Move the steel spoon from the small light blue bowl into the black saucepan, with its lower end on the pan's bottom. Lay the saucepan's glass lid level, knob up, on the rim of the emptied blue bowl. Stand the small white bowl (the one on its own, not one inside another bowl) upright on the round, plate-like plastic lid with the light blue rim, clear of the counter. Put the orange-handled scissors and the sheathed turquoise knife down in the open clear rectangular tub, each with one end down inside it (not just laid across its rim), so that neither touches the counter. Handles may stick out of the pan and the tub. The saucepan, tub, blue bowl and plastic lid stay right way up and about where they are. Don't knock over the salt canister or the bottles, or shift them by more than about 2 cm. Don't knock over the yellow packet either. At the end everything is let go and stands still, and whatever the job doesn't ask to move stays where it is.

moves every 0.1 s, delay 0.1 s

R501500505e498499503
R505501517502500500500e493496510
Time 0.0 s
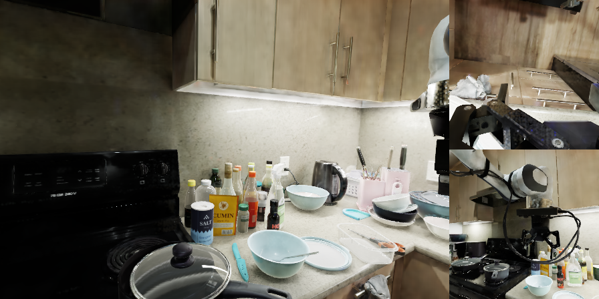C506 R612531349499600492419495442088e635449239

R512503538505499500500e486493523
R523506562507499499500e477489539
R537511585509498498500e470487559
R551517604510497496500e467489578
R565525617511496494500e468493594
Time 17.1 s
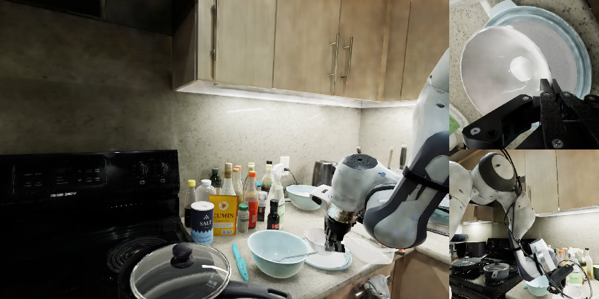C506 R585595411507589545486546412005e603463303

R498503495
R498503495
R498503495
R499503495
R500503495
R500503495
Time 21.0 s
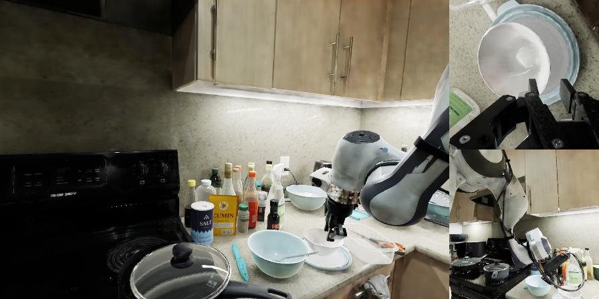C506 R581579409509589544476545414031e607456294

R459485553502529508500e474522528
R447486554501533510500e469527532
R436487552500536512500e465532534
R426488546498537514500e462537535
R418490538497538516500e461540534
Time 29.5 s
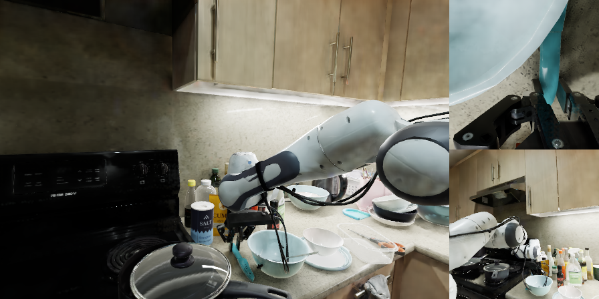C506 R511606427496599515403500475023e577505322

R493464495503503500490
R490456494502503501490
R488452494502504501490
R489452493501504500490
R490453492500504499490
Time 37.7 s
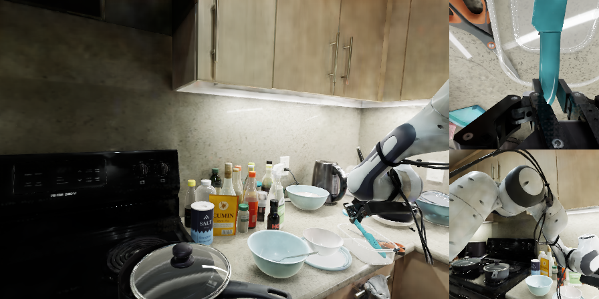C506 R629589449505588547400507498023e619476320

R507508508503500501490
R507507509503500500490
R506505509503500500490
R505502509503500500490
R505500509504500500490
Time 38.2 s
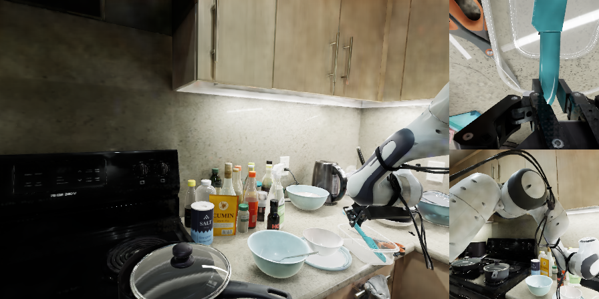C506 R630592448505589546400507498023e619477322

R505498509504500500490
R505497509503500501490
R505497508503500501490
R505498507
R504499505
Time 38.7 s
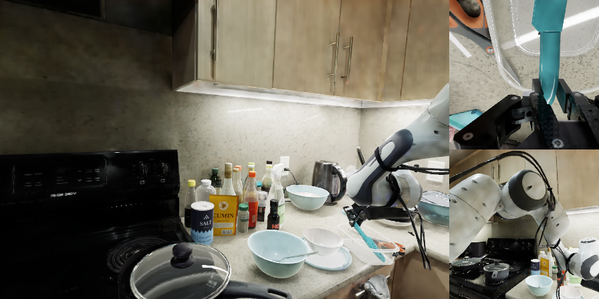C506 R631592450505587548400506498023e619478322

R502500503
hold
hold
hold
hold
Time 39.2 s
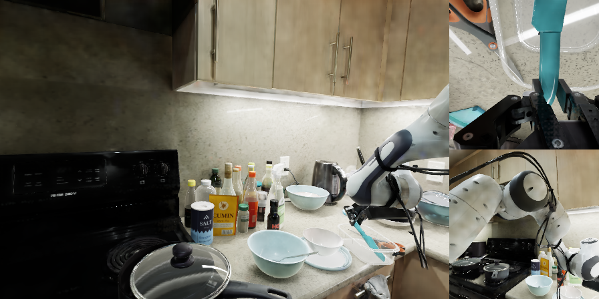C506 R631592451504587549400506498023e619478323

hold
R500500499500500500514
R500500499500500500512
R501479494499499500512
R502459488499498500505
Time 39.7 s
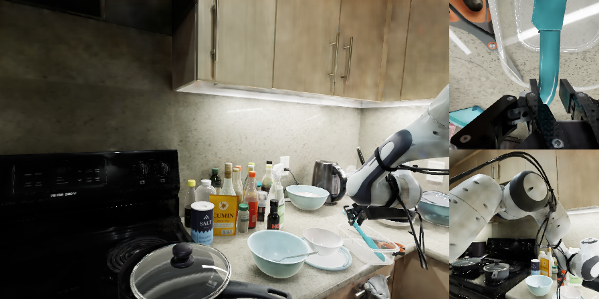C506 R631591451504587549400506498035e621477322

R509452483496491500500
R515453477492485500500
R521465473489480500500
R525476473488478500500
R524485477487477499500
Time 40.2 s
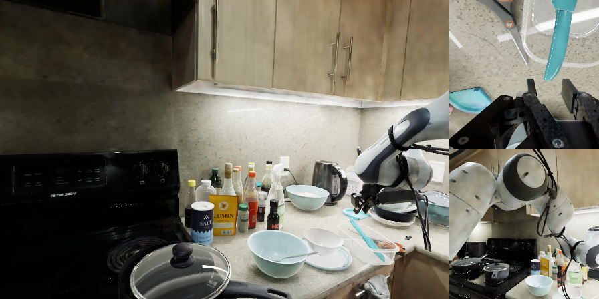C506 R637577448497589545402506481035e627471317

R521490481487477499500
R519492484488477499500
R519491487488476498500
R512494491491483499500
R512496493492485498500
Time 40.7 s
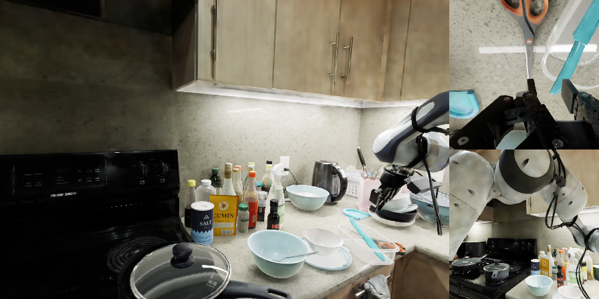C506 R646573443488594531411504454035e635470314

R511499493492485498500
R512501493492485498500
R511501494493490498500
R512501495494491497500
R511501494494492496500
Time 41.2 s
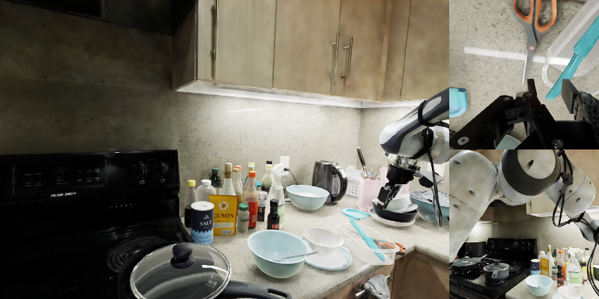C506 R650572442484596524420502440035e638472315

R511501493493491496500
R512500493493491496500
R513500493493491496500
R513500493494493496500
R510501494495495496500
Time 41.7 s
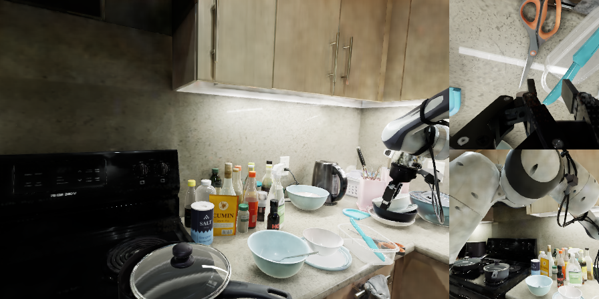C506 R653571441483597519426501433035e639473316

R507502494495497496500
R505503494495498497500
R504503494495499497500
R505502494496499497500
R505502494496499497500
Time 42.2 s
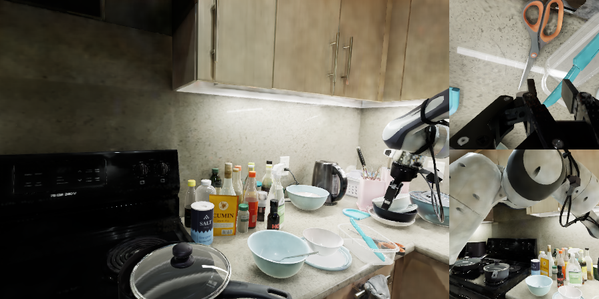C506 R653571441484597518428500431035e639474317

R504501495497500497500
R503501497498501498500
R501501498
hold
hold
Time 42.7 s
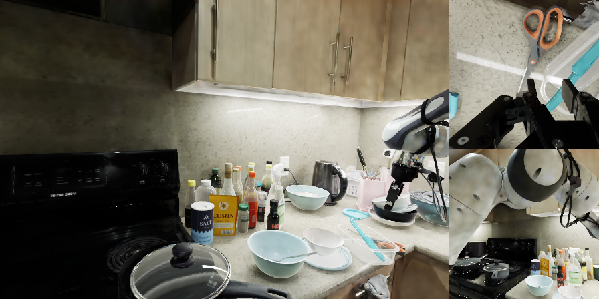C506 R654571440486598515428500430034e639474317

hold
hold
hold
R501513503503501508521
R503527506507502515521
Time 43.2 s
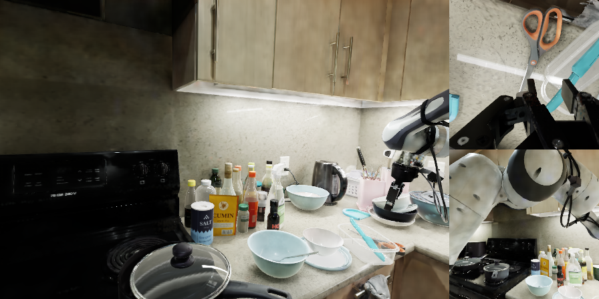C506 R654573440484597515427499432042e642476318

R505539509511502522518
R509546511514502525510
R509545511514502525500
R506541511514502523500
R500535512513501519500
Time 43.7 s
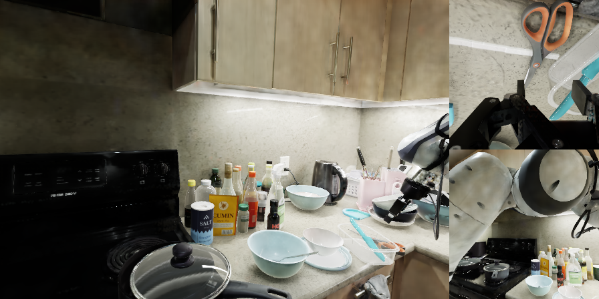C506 R657587442460588526427486434056e651483319

R495531514512501515500
R491525515510501510500
R489521515508501506500
R489518514507501503500
R490515513506500502500
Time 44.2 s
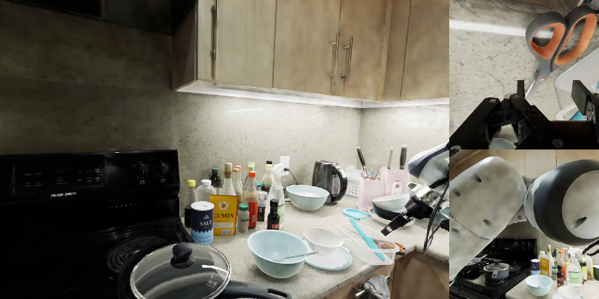C506 R654598444449580532428481434056e658491321

R494510511505500501500
R495509510505500501500
R496508510505500500500
R495508509505500500500
R495509509504500500500
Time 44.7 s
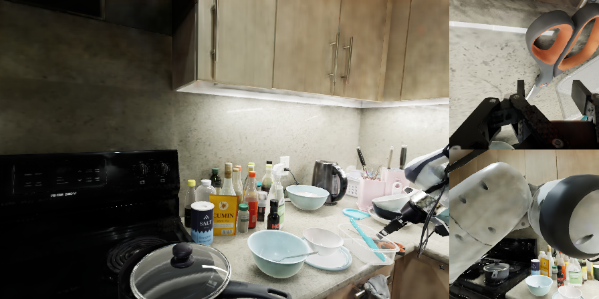C506 R652602445448579532428480433056e659494323

R494509509504500500500
R494510509504501499500
R496508509505501499500
R497505508504501499500
R499503507504500500500
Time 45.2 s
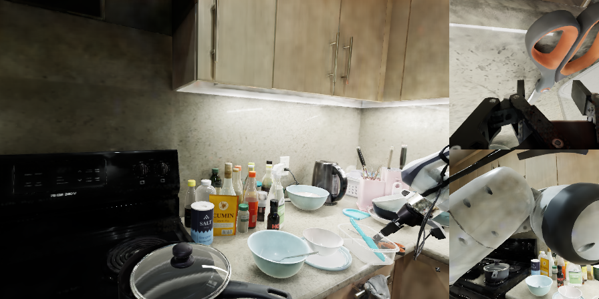C506 R650605446448579532428480433056e658496324

R500501506504500500500
R501501506504500500500
R500501505504500500500
R500502504503500499500
R500502503
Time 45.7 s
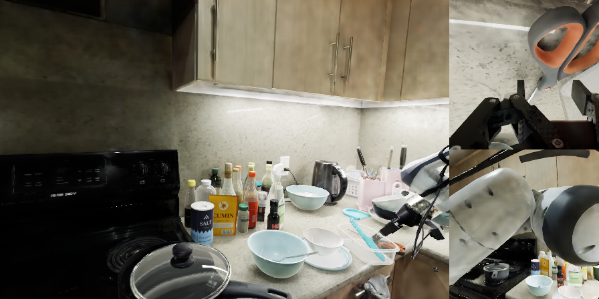C506 R650604447448578534428481433056e658496324

R500502501
hold
hold
R502500499
R502499499
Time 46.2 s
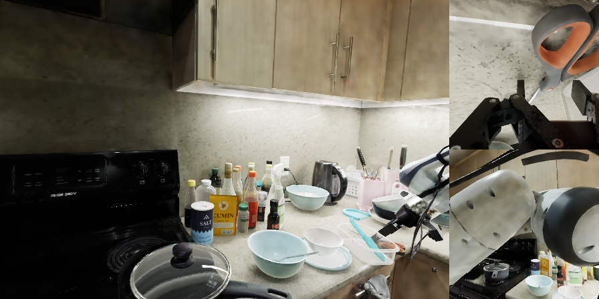C506 R650605447448578535428483433056e657496324

hold
hold
hold
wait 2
R499499499500500500460
R499499499500500500460
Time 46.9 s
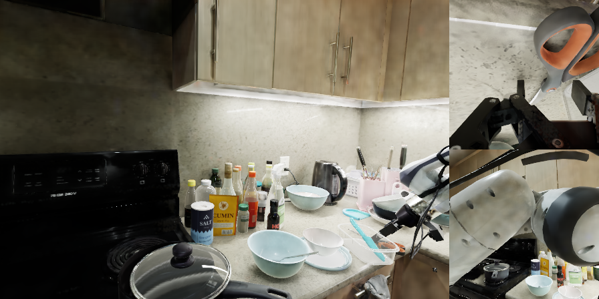C506 R650605448449578535428483433053e657496324

R499499499500500500460
R499499499500500500460
R500499499500500500466
R500500498500500500476
R500501498500500500479
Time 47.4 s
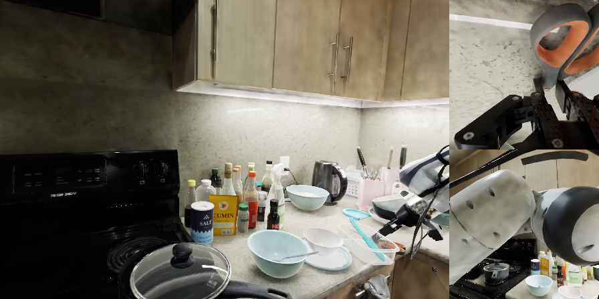C506 R650605448449578535428483433021e657496324

R500501498500500500480
R500501498500500500480
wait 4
R502493500
R503485501
R504478501
R504471502
R503468500
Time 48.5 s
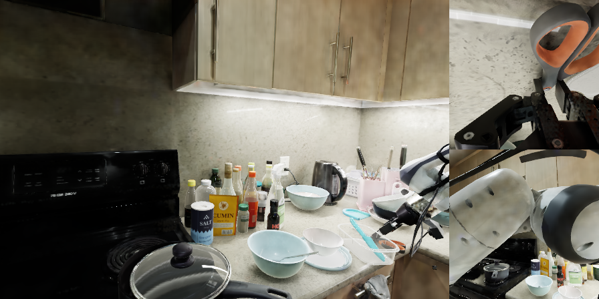C506 R651602449449578537428485433021e657495324

R502467498
R501466497497500501490
R501464496496501501490
R501458496496501501490
R502452496496501501490
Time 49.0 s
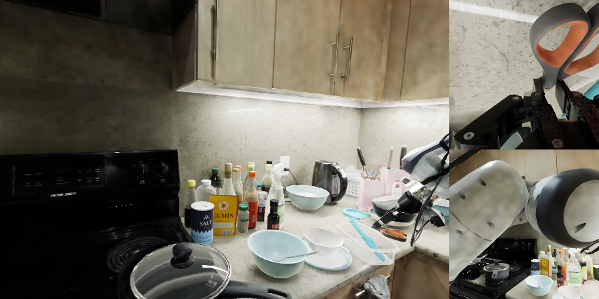C506 R652590450450578537428486432021e656490322

R502463495496501501490
R501476494496501501490
R501489494495500501490
R500497494495500501490
R500499495496501501490
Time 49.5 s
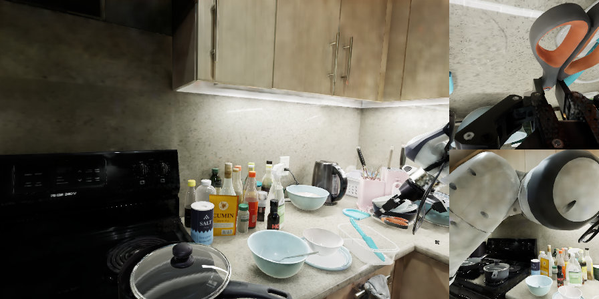C506 R652582450449578537428486432021e655486320

R501498496496501501490
R501498497497500500490
R502498498
R502497500
R502497501
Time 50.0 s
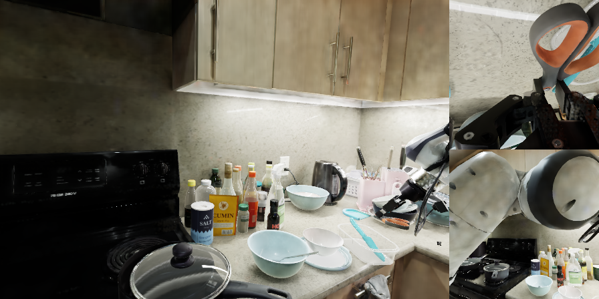C506 R652581449449579535428483433021e655486320

R501498502
R500499502
hold
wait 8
R487486489496503498490
R475471478492506496490
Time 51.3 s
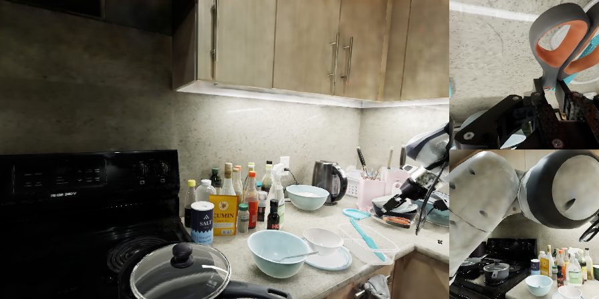C506 R652581449449579534428483433021e653483319

R466466468490508495490
R462465459489508493490
R465471453488508492490
R480483459491507493490
R482496459491508493490
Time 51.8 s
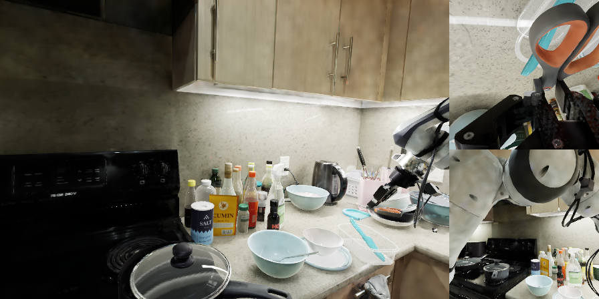C506 R638569442454584528423478441021e646474314

R481507458490509494490
R477514457489510493490
R476521460490509493490
R476525462491509493490
R482530467493508494490
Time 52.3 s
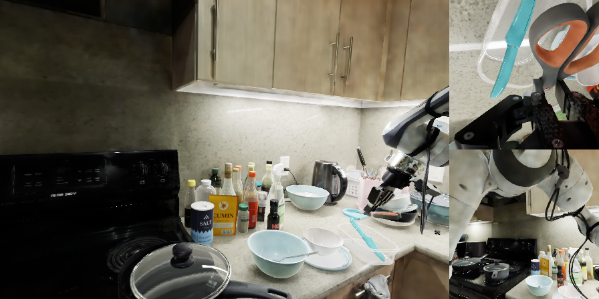C506 R627573430460590519417474451020e639467310

R488534471495507495490
R496535479497505496490
R501533485499504496490
R504526491500503497490
R505524495501503497490
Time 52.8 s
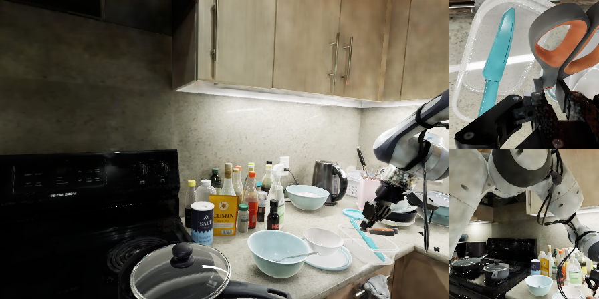C506 R623585423463592515415473456020e636467310

R505522498501502498490
R504517499501502498490
R504516499
R504514499502501498490
R504514500502501498490
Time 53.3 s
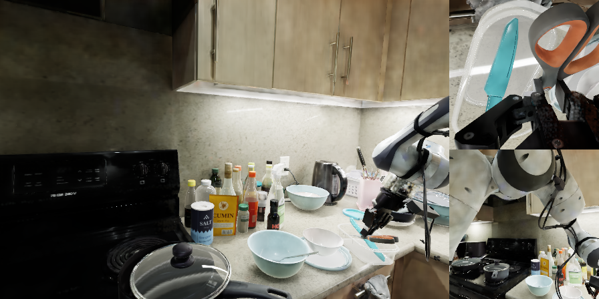C506 R623590423463592515414473457020e637469312

R503514499502501498490
R503515499
R503515499
R503512499
R503509499
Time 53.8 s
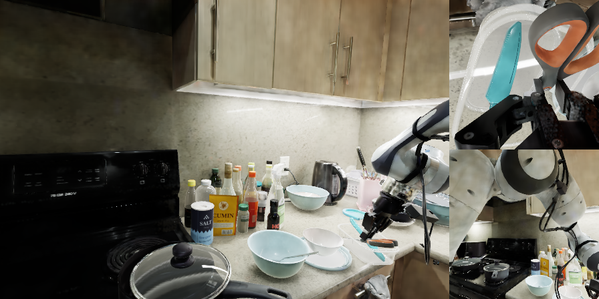C506 R623593423464592515414473458020e637470313

R503507499502500498490
R503505499502500498490
R503504499
R502503498
R501501498
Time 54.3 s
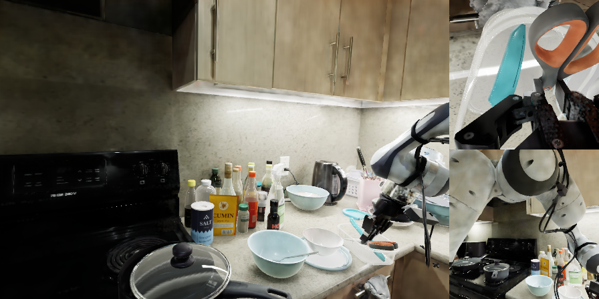C506 R624595423465592517413475458020e637470314

R501501498
R500501498
R500501497
R500500497
R500500497
R500500497
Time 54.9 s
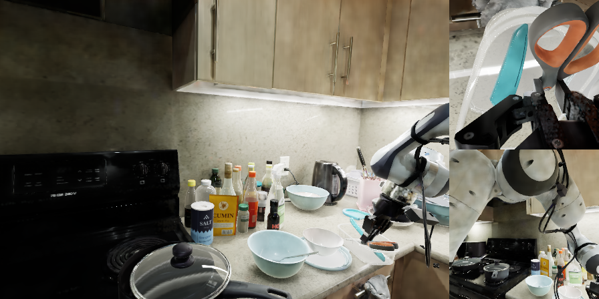C506 R624595423465592517413475457020e637470314

R500500497
R500500498
hold
hold
hold
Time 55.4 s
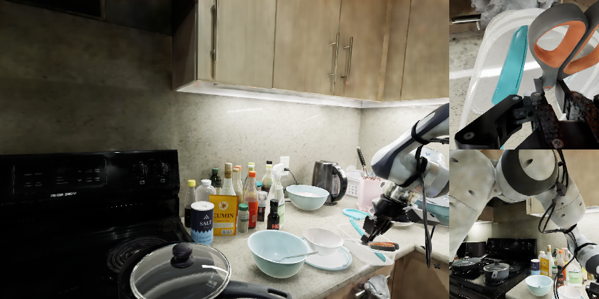C506 R624595423465592517413475457020e637470314

hold
R499500500500500500514
R499499500500500500513
R502481498500500500513
R506462498500500500506
R505443497
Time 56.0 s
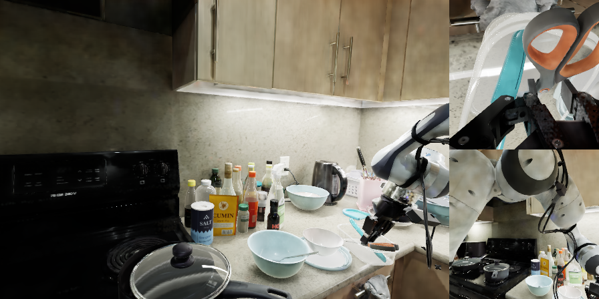C506 R625592423466592517413476457033e636468311

R502432493
R500446493
R499466493
R499485494498502501500
R500497496498503501500
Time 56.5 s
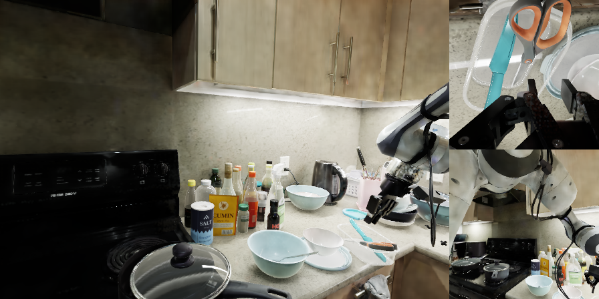C506 R625576422466592518414477454033e634462305

R500500498497503502500
R500498500498502502500
R500496502
R500496503
R499496504
